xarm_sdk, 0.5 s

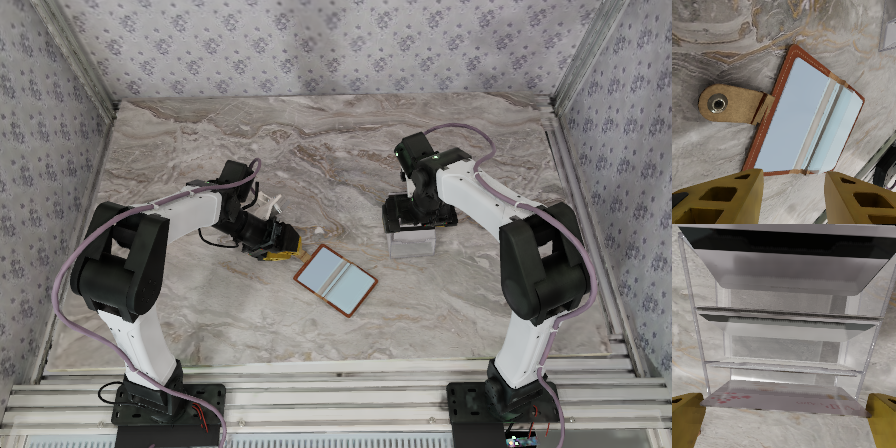R 340 -166 80, 16 3 -99, 13 -99 -2, 84. L 287 89 61, -10 -70 -71, -9 -70 71, 29. Camera -166 -7 970, 50 0 -87, 0 -100 -1
right.set_servo_cartesian([340.0, -166.2, 79.9, -179.1, -9.1, 7.1])
right.set_gripper_position(769)
left.set_servo_cartesian([287.3, 88.8, 60.8, 135.2, 0.6, -7.9])
left.set_gripper_position(263)

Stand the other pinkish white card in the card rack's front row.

right.set_servo_cartesian([341.4, -163.5, 65.4, -179.0, -8.5, 7.0])
right.set_gripper_position(743)
left.set_servo_cartesian([287.2, 88.7, 60.9, 135.2, 0.6, -7.9])
left.set_gripper_position(254)
